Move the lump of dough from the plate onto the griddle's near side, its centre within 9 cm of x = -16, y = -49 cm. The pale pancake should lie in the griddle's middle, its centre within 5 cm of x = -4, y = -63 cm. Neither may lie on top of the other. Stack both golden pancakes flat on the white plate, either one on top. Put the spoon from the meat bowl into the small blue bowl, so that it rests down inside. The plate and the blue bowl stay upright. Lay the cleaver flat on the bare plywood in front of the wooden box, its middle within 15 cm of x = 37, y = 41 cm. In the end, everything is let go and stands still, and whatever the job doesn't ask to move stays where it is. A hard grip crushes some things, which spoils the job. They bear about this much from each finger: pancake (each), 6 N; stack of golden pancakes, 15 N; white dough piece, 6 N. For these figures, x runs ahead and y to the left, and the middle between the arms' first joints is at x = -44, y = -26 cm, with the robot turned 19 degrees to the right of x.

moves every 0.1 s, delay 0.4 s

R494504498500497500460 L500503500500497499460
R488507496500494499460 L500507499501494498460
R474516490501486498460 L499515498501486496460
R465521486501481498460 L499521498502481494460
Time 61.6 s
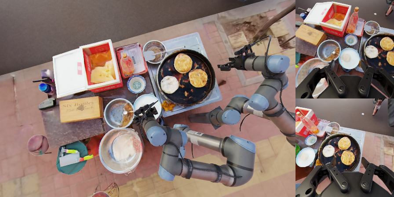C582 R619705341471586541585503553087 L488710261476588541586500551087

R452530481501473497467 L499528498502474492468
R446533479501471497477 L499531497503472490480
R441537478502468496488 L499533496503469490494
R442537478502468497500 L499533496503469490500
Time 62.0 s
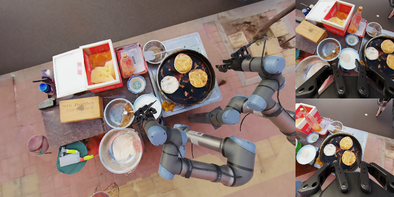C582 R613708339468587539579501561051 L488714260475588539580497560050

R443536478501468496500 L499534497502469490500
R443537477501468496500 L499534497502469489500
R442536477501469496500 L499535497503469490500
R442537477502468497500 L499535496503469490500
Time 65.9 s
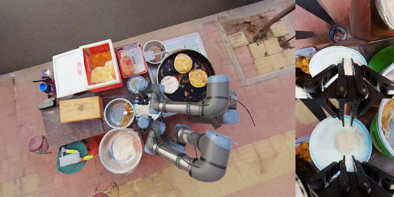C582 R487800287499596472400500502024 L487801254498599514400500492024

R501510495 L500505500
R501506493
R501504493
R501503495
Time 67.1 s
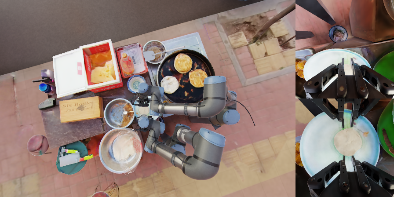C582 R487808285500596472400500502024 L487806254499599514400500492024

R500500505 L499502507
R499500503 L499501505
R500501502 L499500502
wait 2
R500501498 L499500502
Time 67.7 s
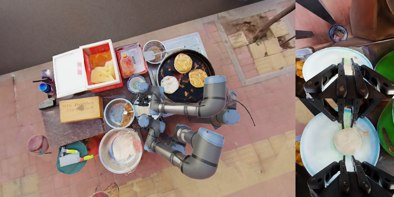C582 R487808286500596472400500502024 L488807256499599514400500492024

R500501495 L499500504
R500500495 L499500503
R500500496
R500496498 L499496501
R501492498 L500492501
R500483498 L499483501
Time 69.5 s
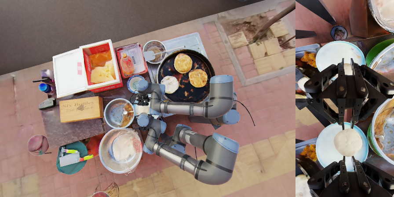C582 R487791285500596472400501502024 L488789257499599514400500492024

R499497499
R500498499
R500498499
R500498499
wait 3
R504499500500501500500 L504499502
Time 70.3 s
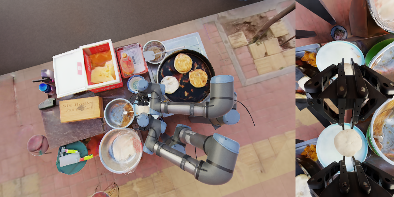C582 R487790285500596472400500502024 L487789257499599514400500492024

R509499502 L508500503
R520500505501503500500 L517500507500502500500
R526500508501503500500 L524500509500503500500
R538499512501505500500 L534500513501505500500
R543499514500505501500 L539500515501506500500
R551499517500507501500 L545500518501507500500
R551499517500507501500 L546500518500507500500
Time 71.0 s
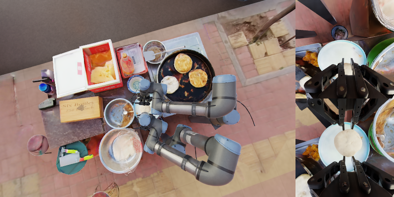C582 R492790286499596473400500504024 L491789258499599514400500493024

R553499517500507500500 L547500518501506500500
R552499517500506500500 L547501518501506500500
R553499517501507500500 L547500518501506500500
R552499517501507500500 L547500518500507500500
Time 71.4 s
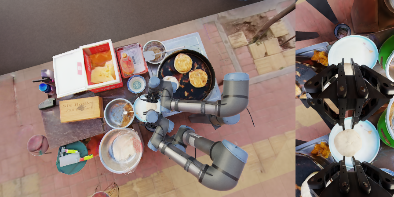C582 R507789292497596474401499511024 L505788264500599515400500500024

R552499517501507500500 L546500518500507500500
R552499518500506500500 L546500519501507501500
R553500517500506501500 L546500519501507501500
R553500517501507501500 L546500519501507501500
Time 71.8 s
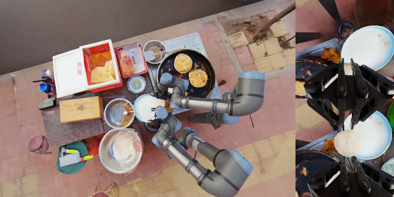C582 R526789298494597475402499519024 L522789271501599515400500508024

R553500516501507501500 L546500519500506500500
R552499517501507500500 L546500519501506500500
R552499517500506500500 L546500519501506500500
R552500517500507500500 L546500519501507500500
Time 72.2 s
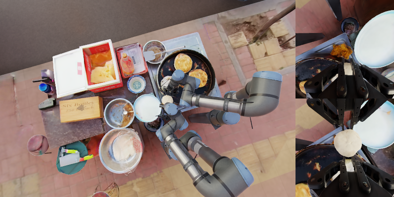C582 R545789305492597476404499527024 L538789278502599516401499517024

R553500517500507500500 L546500519501507500500
R553500516501507500500 L546500519501507500500
R548503515501506500500 L543504518501506501500
R544507514501505500500 L539507516500505501500
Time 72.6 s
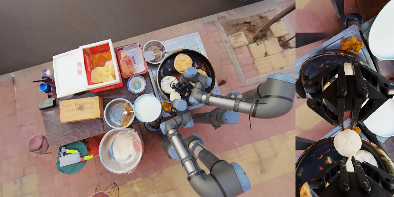C582 R563789311490597477406498535024 L555789285503599517403499525024

R535514511500504500500 L531514513500504501500
R530519509 L526518511
R520525506 L517524508
R515529504 L513527506
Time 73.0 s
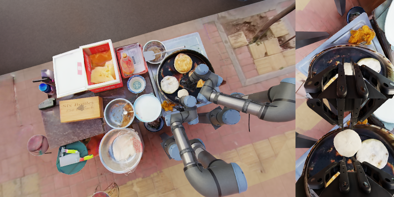C582 R581789317488597479410498543024 L571790292504598517405498533024

R509529502 L507527503
R507527501 L506526501
R504521501 L502520501
R503516500 L502516500
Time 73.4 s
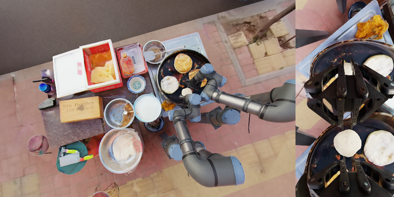C582 R591796321487597480411497545024 L580796295504598517406498535024

R502510500 L500509500
R501507500 L500506500
R502504502 L499503498
R503503503 L498502497
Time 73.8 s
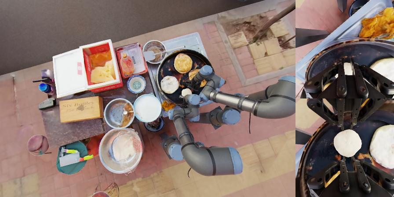C582 R593805321487597480411498545024 L581805296504598517406498535024

R504501505 L497501494
R503500505 L496500494
R502500504 L497500495
R501501502 L498500498
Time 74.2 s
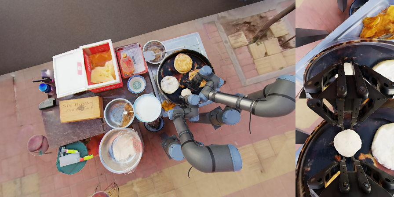C582 R593807322487597480411498545024 L581807296504598517406498535024

hold
hold
hold
hold
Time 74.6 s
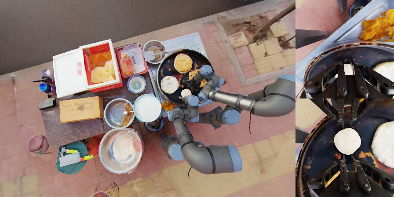C582 R594807323487597479411498545024 L581807294504598517406498535024

R501495501 L500494499
R501490500 L500488500
R500478500 L500473500
R500471500 L500464501
R500461502500501500500 L499455506500503500500
R501458503500502500500 L497455511500505500500
R502462513501506500500 L493463525500510501500
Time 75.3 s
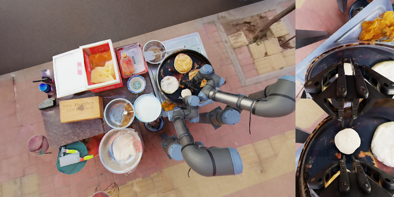C582 R594805323487597479411498545024 L581805294504599517406498535024

R503470522502508499500 L489473535500512501500
R507483537502513498500 L484487551499518502500
R509490545502516497500 L482495558498521502500
R512498553502520497500 L480501563498523503500
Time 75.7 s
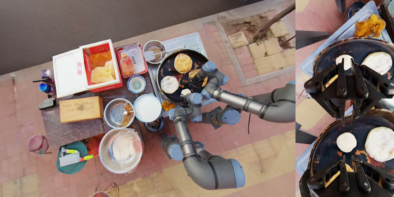C582 R594792324487597479411498547024 L580790297505599516408498539024

R512500555503521496500 L481502563498522502500
R513501557503522496500 L480503564498521502500
R513501556503522496500 L481503565498521502500
R514501556503523496500 L481503564498521503500
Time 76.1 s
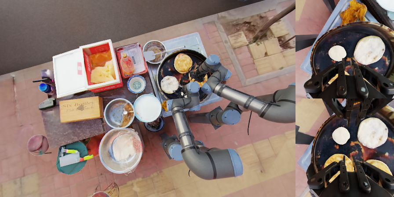C582 R596785337486598484420499560024 L574784314506599514419496559024

R514501556504524496500 L481502564498521503500
R515501556504525496500 L482502564498521503500
R515502556504525496500 L482503565499520502500
R513502551503523496500 L485503558499518502500
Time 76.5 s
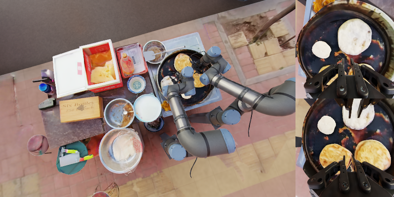C582 R600785358488599491439499580024 L566785337506599511438496578024

R511502545502520497500 L486503552499515501500
R508501531502515498500 L491502536499511501500
R507501522501511498500 L494503526499508501500
R503500510501505499500 L498503511499504501500
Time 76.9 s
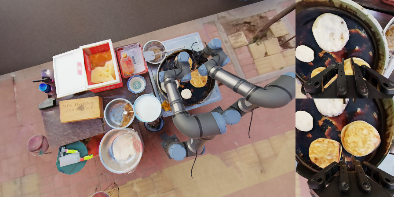C582 R605785378491600500466497594024 L559785360505600508460495592024

R502500505 L499502506
hold
hold
L501502500
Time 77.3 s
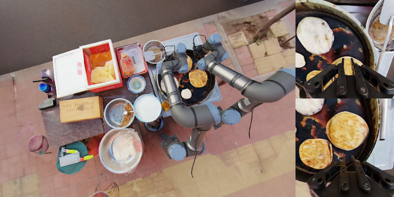C582 R608786389494600503484496599024 L556785373505600506473495596024

L501502500
hold
hold
hold
hold
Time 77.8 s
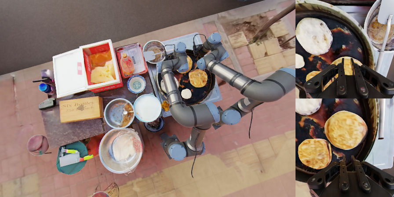C582 R608786390494600504484496599024 L556785374504600506474496596024

R500506500 L501506500
R501512499 L501512500
R502526499500502500500 L502526499
R503536499 L503535498
R503540499499503499500 L503539498500499500500
R502537499 L503535499
